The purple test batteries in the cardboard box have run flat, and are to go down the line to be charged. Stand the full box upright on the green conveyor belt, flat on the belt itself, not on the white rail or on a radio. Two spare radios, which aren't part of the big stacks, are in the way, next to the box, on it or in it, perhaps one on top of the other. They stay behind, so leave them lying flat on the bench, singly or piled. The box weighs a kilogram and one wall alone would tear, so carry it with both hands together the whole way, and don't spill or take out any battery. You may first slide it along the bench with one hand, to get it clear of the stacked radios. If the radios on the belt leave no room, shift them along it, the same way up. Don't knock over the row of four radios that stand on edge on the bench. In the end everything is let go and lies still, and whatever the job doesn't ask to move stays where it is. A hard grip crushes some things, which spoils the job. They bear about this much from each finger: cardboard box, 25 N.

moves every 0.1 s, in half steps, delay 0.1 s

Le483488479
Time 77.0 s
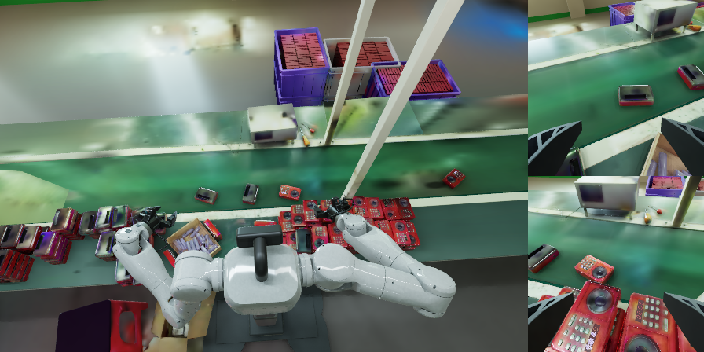C560 R562797384472558576595504531089e612719274 L382795377525558578595501468090e416784272

Le467476458
L500506496e457466449
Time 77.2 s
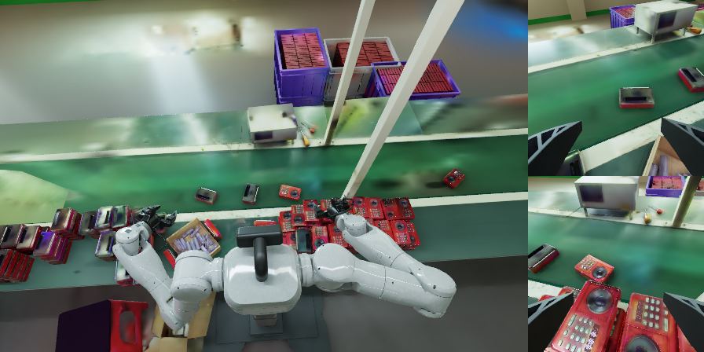C560 R562797384472558576595504531089e612719274 L382794378525557579595502469090e414782270

L500508494e457462451
L500508494e457458453
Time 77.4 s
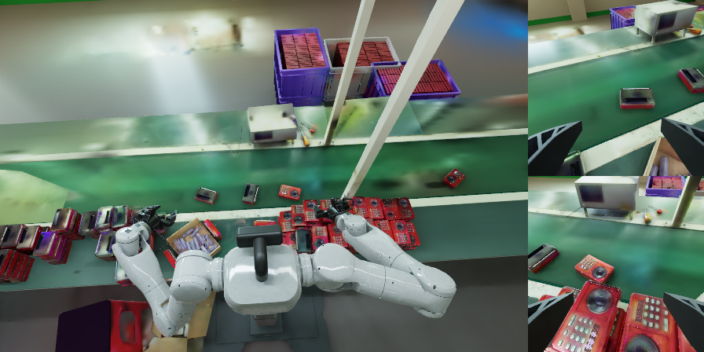C560 R562797384472558576595504531089e612719274 L382794378525556579595502469090e410779265

L500508494e457456457
L501512492e451446455
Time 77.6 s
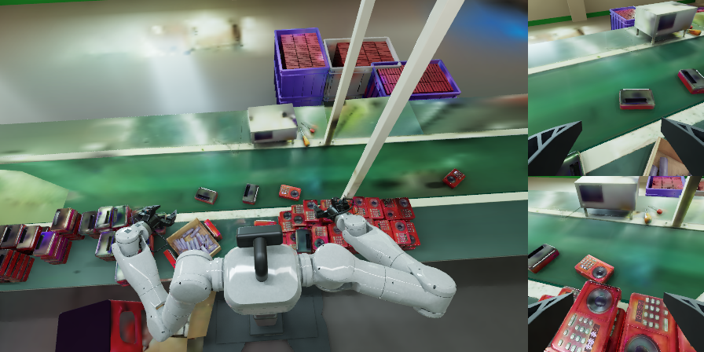C560 R562797384472558576595504531089e612719274 L382793378525556579595501469090e406776262

L500512494e447438454
L500510496e445432458
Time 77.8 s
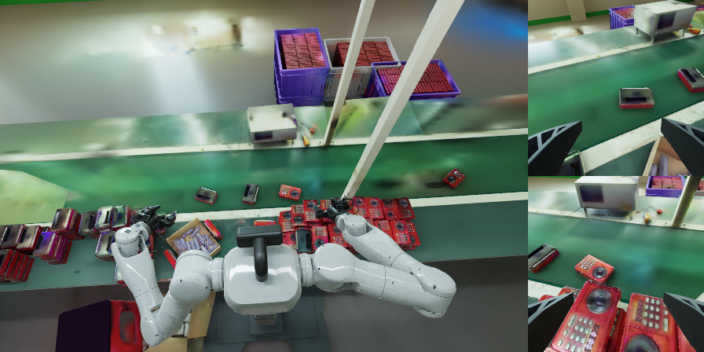C560 R562797384472558576595504531089e612719274 L382794378525557578595502468090e403772258

L502506498e444426462
L502506498e444422466
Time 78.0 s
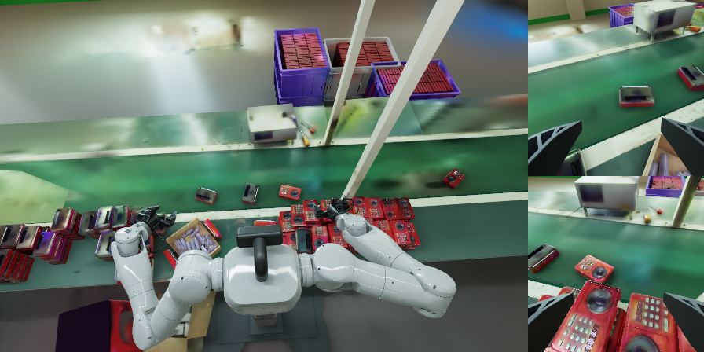C560 R562797384472558576595504531089e612719274 L382794378525557578595502468090e399767255

L502506498e444418472
L502504500e445416478
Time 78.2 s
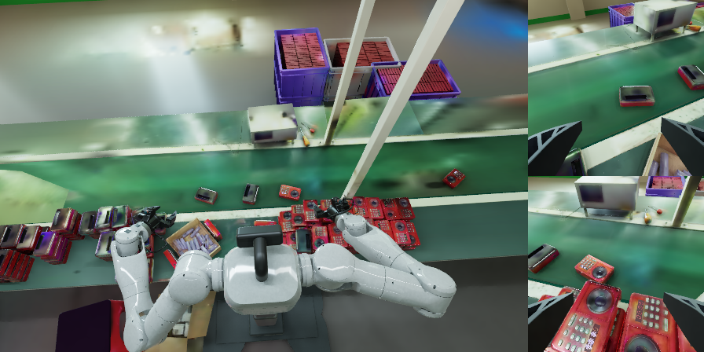C560 R562797384472558576595504531089e612719274 L382794377525557578595503468090e395762253

L502504500e447414484
L502504502e449412491
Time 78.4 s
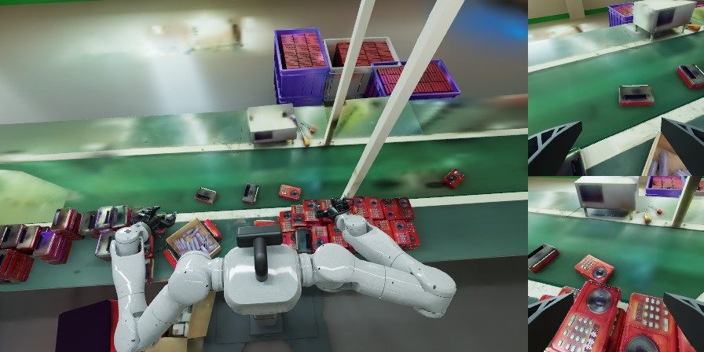C560 R562797384472558576595504531089e612719274 L382794377525558578594502467090e392757251

Le450410497
Le452408503
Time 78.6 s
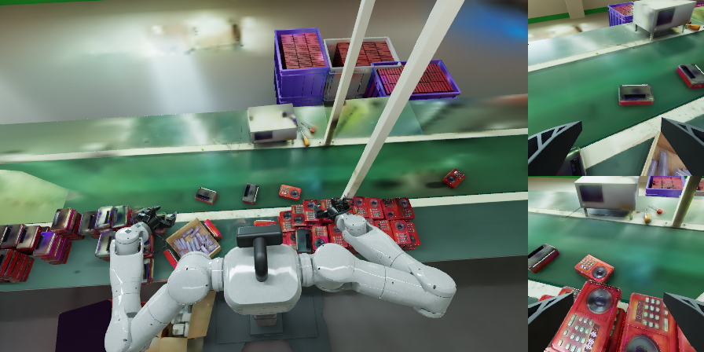C560 R562797384472558576595504531089e612719274 L382795377525558578594502467090e387749250

L502502502
L504504502
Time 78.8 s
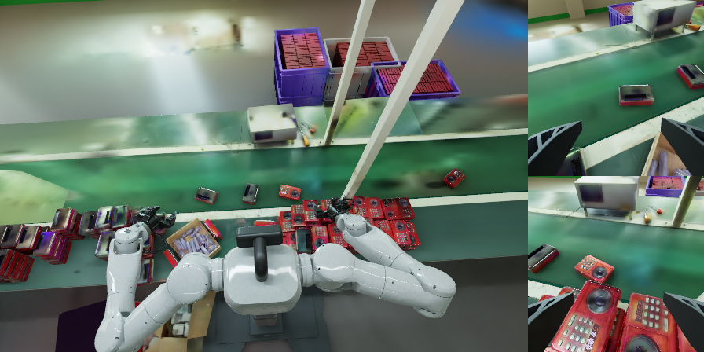C560 R562797384472558576595504531089e612719274 L382795377525558577594502467090e384743250

L504496506
L504496506
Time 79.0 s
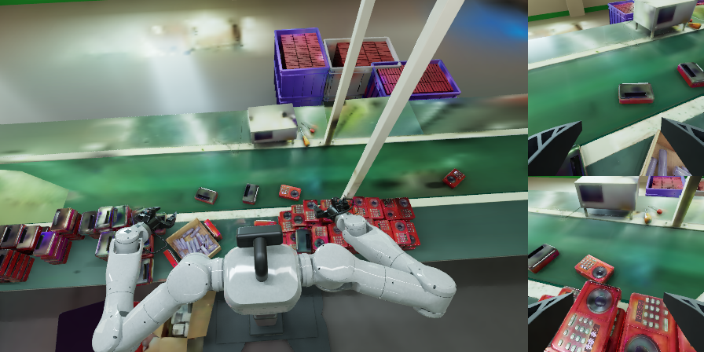C560 R562797384472558576595504531089e612719274 L382795377525558577595502468090e383742250

L502498504
hold
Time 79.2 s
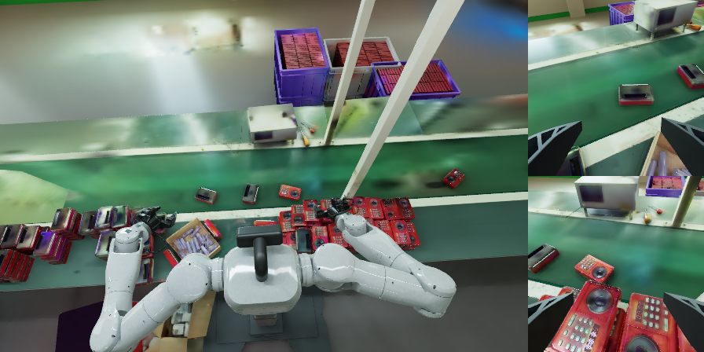C560 R562797384472558576595504531089e612719274 L382795377525558577595502468090e382740250

hold
hold
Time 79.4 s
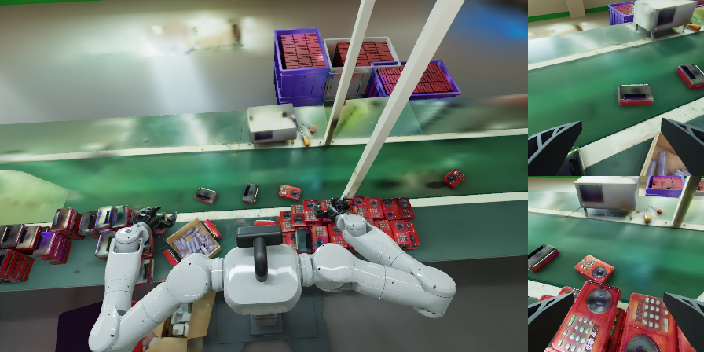C560 R562797384472558576595504531089e612719274 L382795377525558577595501468090e382740250

hold
hold
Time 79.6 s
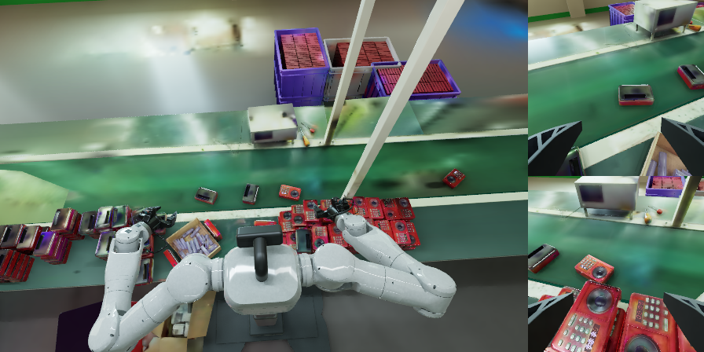C560 R562797384472558576595504531089e612719274 L382795377525558577595501468090e382739250

hold
L512508499492492497460
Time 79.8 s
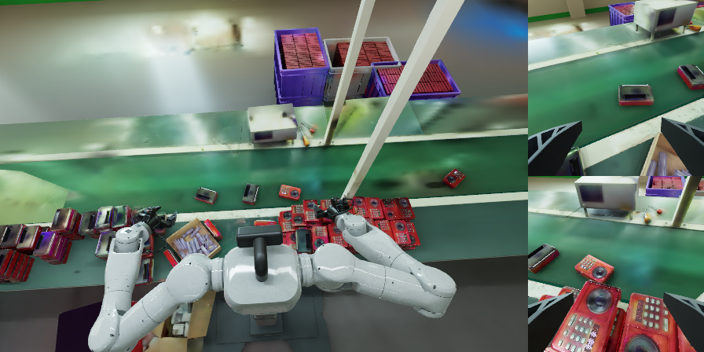C560 R562797384472558576595504531089e612719274 L382795377525558578595501468090e382739250

L526516496484484497460
L553526493474476494469
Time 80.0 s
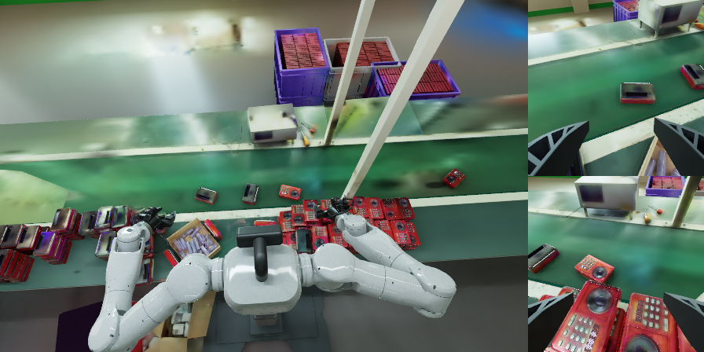C560 R562797384472558576595504531089e612719274 L383796377522561576596500473066e382740250

L567534490466468492488
L579532493467468490500
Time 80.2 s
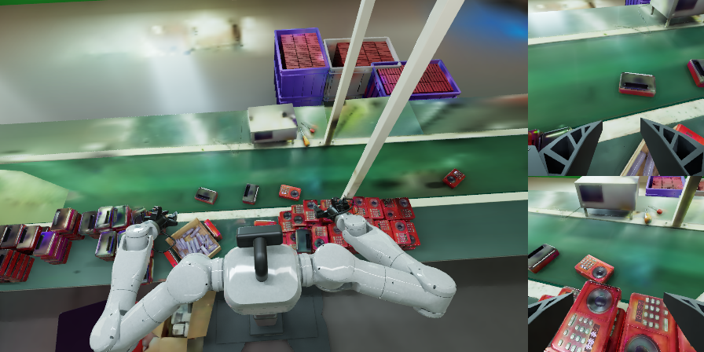C560 R562797384472558576595504531089e612719274 L387800376514570570599495485047e382742251

L580530495467466490500
L582526501467466490500e483538575
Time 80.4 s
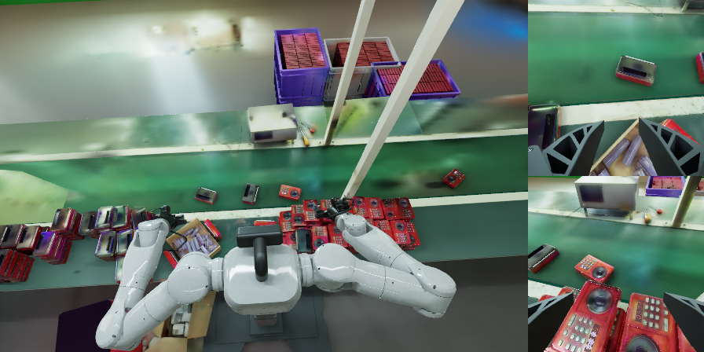C560 R562797384472558576595504531089e612719274 L394805374507579561600491499045e383747254

L584528502465464490500e455498603
L585538490456462493500e445478629
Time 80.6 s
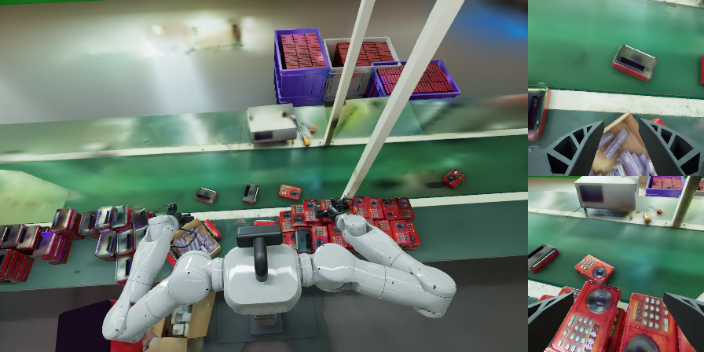C560 R562797384472558576595504531089e612719274 L401807374504584555598487512045e382751261

L585544482450460493500e460490646
L581540483452462493500e490522644
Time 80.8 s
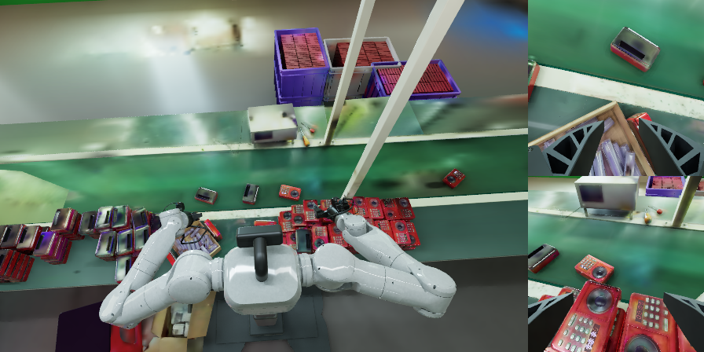C560 R562797384472558576595504531089e612719274 L409812372501591542595486528045e378751272

L572530499458464495500e526556628
L576522509466466494500
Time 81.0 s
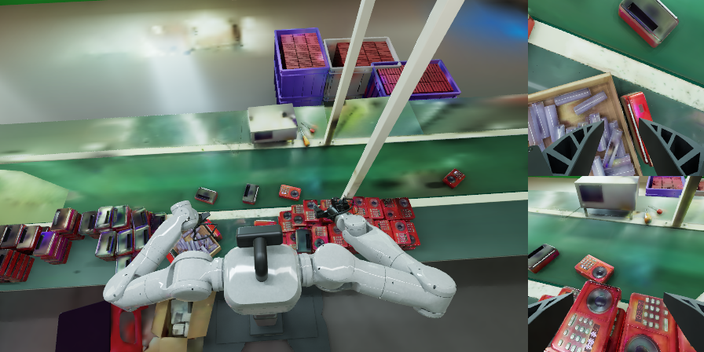C560 R562797384472558576595504531089e612719274 L416818369497597524589492545045e378753285

L579522511471466490500
L549514511478476495500
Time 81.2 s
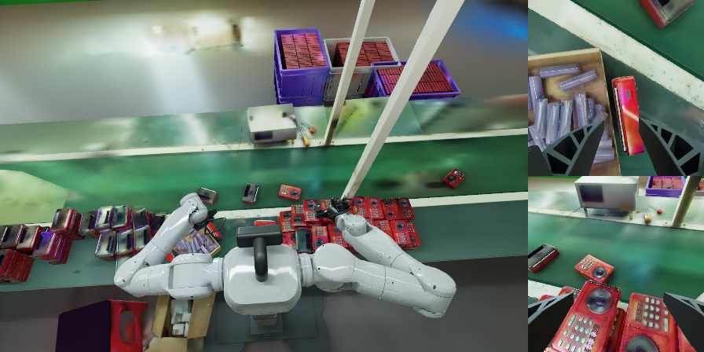C560 R562797384472558576595504531089e612719274 L425821367499600510582495558045e380756297

L525506516486486499500
L513502511494494500500e502482536
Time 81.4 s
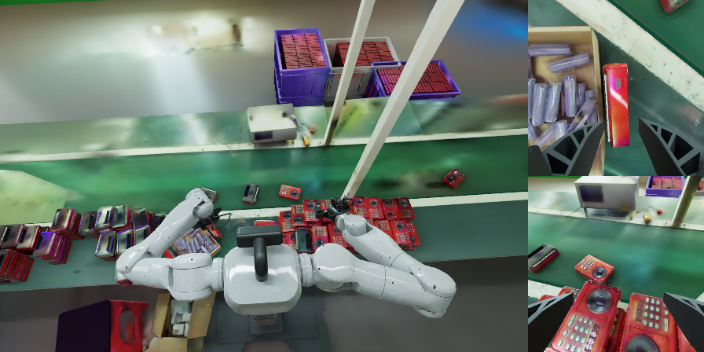C560 R562797384472558576595504531089e612719274 L429823368500600502577499564045e380753305

L503498508
L500498504
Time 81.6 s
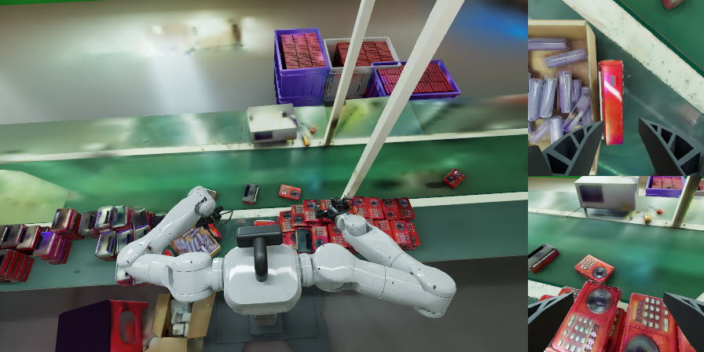C560 R562797384472558576595504531089e612719274 L430823369500600500576500565045e380752308

hold
hold
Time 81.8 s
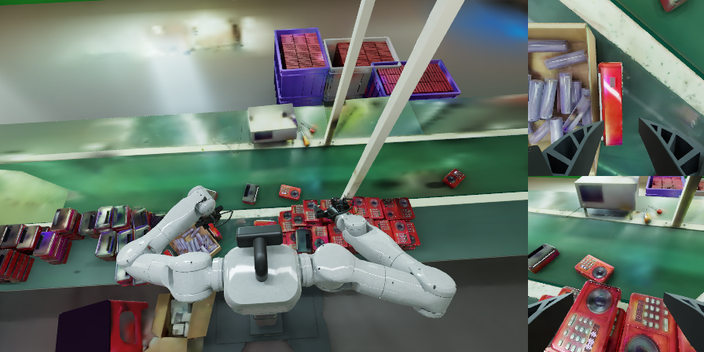C560 R562797384472558576595504531089e612719274 L430823369500600501576500565045e380751308

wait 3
L492514499
L484528499
L484536495
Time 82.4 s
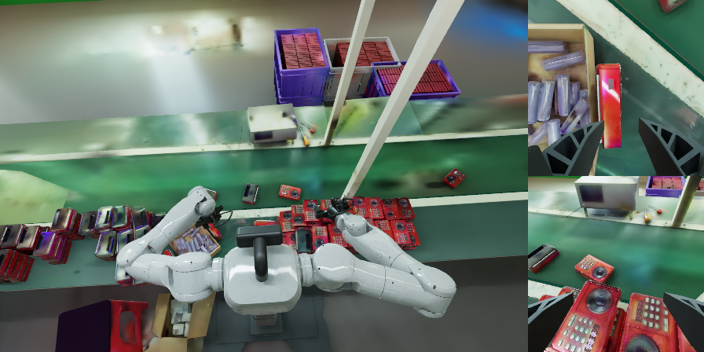C560 R562797384472558576595504531089e612719274 L430824370500600501576499565045e380751308

L492536493e496486506
L498522494e495484510
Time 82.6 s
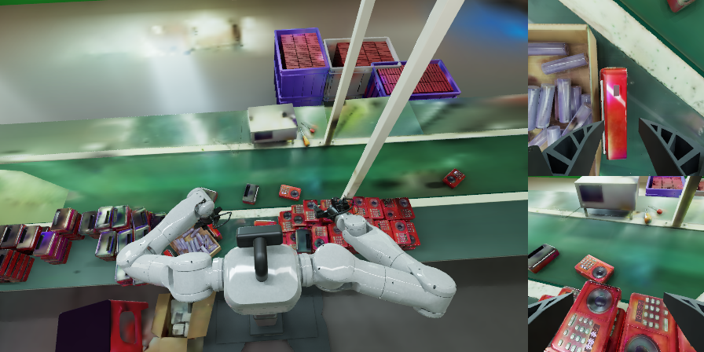C560 R562797384472558576595504531089e612719274 L428827370500600501576499565045e380752307

L492504501
L496498504
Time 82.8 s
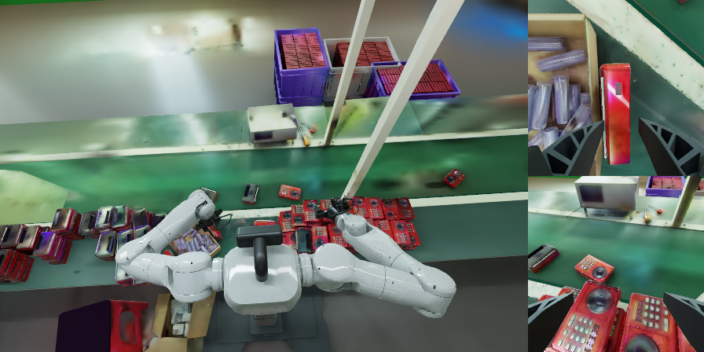C560 R562797384472558576595504531089e612719274 L428830369500600500576500565045e379750308

hold
hold
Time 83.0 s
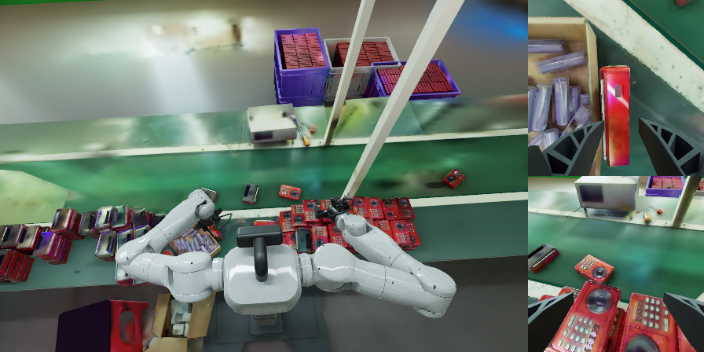C560 R562797384472558576595504531089e612719274 L428830369500600501576500565045e379750308

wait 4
L502506502
L504512502
L504516502
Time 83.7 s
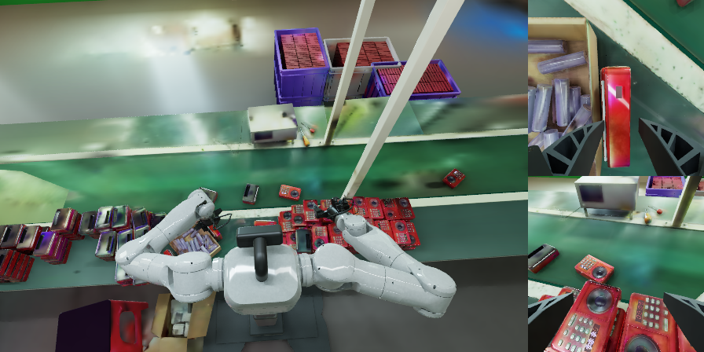C560 R562797384472558576595504531089e612719274 L428831369500600501576500565045e379750308

L504518500e501492512
L502512498e499490512
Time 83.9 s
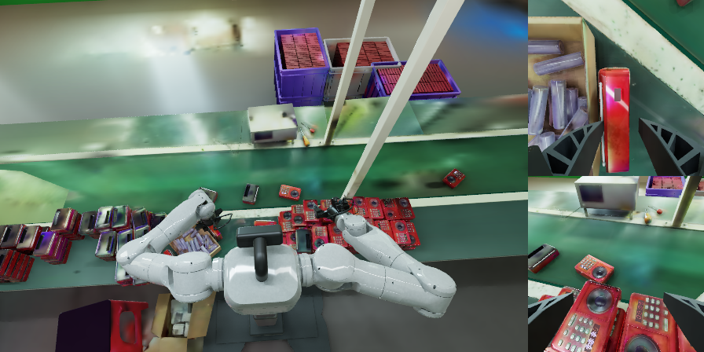C560 R562797384472558576595504531089e612719274 L429832369500600501576499565045e380750309

L496500504
L498498504
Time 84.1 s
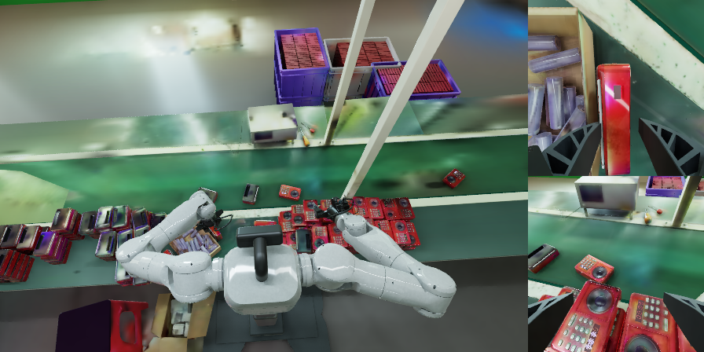C560 R562797384472558576595504531089e612719274 L429833369500600500576500565045e380749310

hold
hold
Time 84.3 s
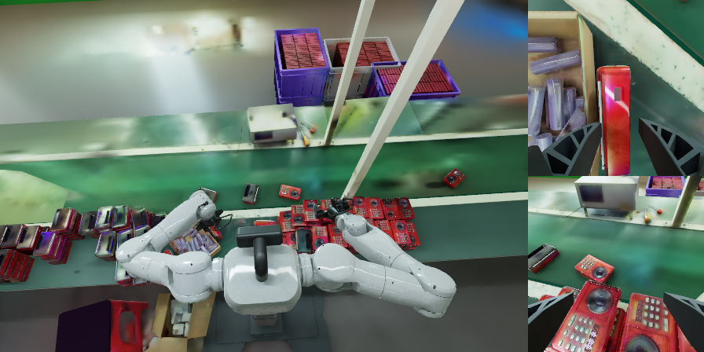C560 R562797384472558576595504531089e612719274 L429833369500600501576500565045e380749310

L500506500
L500512502
L502514502
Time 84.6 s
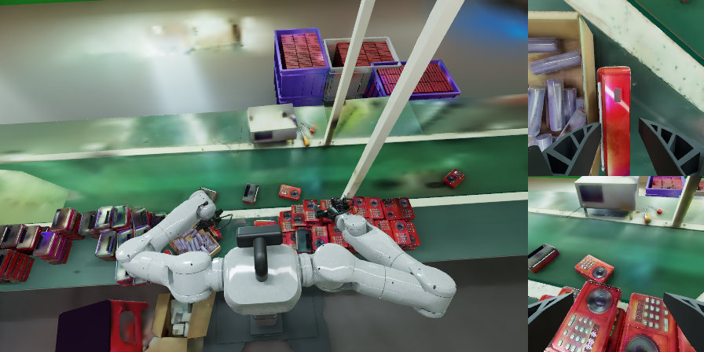C560 R562797384472558576595504531089e612719274 L429833369500600501576500565045e380749310

L504516500
L504510498498500500475e499492510
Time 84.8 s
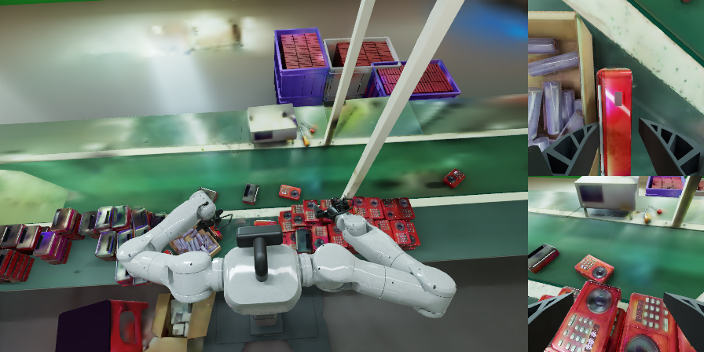C560 R562797384472558576595504531089e612719274 L428835370500600501576500566045e380750310

L502504498498500500475e497490508
L498498504502500500486
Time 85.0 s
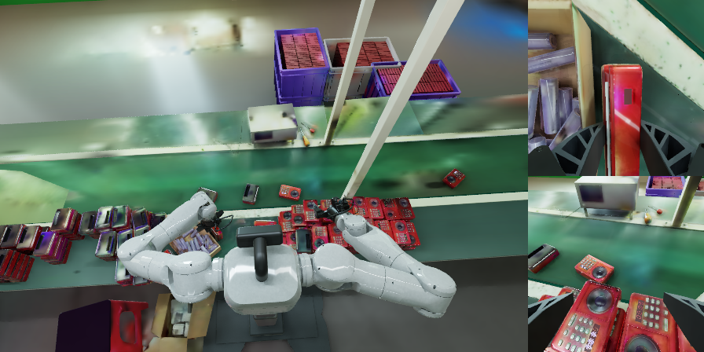C560 R562797384472558576595504531089e612719274 L429836369500600500576500565035e380749311

L498500502502500500485
L500500500500500500485
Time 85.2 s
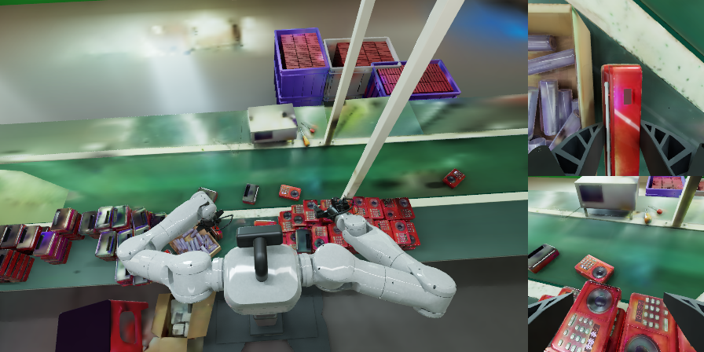C560 R562797384472558576595504531089e612719274 L429836370500600500576500566035e380749311

L504488500
L506478502
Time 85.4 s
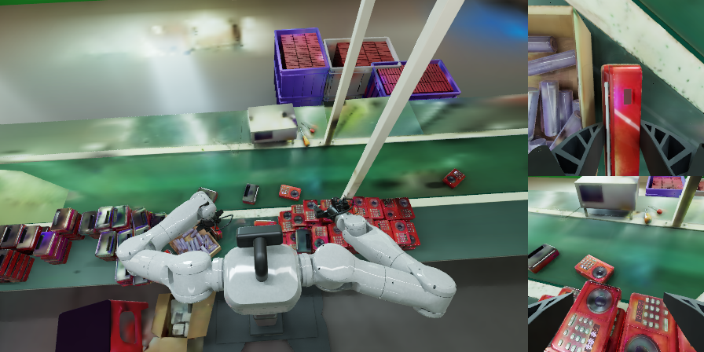C560 R562797384472558576595504531089e612719274 L429836369500600500576500566036e380749311

L507472509
L503472510
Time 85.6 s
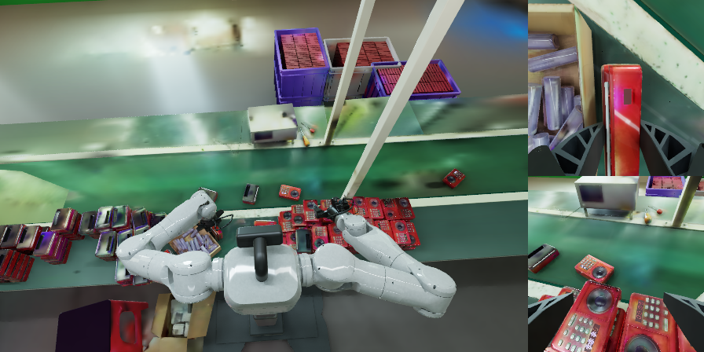C560 R562797384472558576595504531089e612719274 L429834369500600499576501565036e380748312

L501484508e495484508
L502492506e497486508
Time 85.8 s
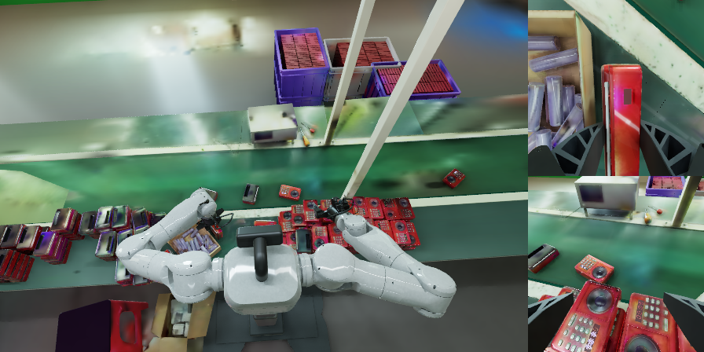C560 R562797384472558576595504531089e612719274 L430832370500600499576500565036e380747312

L498496504
hold
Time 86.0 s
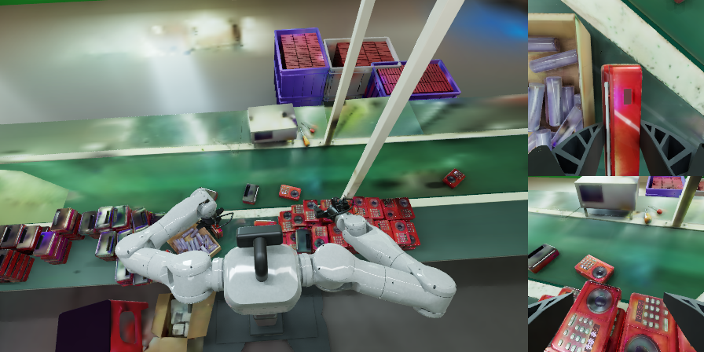C560 R562797384472558576595504531089e612719274 L430831370500600500576500566036e379746313

hold
hold
